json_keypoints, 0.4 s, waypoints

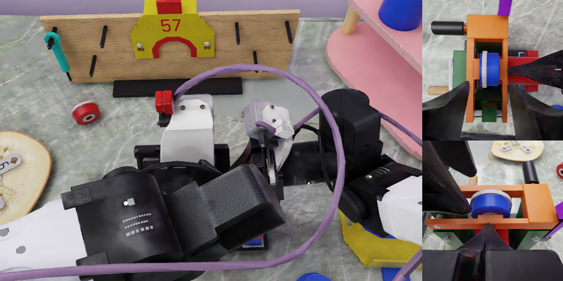R 250 -15 169, -4 99 -16, 100 4 -1, 0. L 225 23 207, 78 1 -62, 4 -100 2, 52. Camera 5 -10 706, 51 1 -86, 1 -100 -1
{"right": {"points": [255.4, -133.4, 187.8, 240.3, -15.4, 169.1, 260.3, -14.6, 168.9]}, "left": {"points": [131.2, 21.8, 282.2, 226.3, -12.8, 208.2, 223.6, 59.6, 206.4]}}

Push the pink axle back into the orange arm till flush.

{"right": {"points": [254.8, -150.7, 183.8, 236.0, -33.2, 165.2, 256.0, -31.8, 164.8]}, "left": {"points": [171.7, 50.9, 300.7, 258.8, -10.7, 226.5, 267.5, 88.6, 221.3]}}
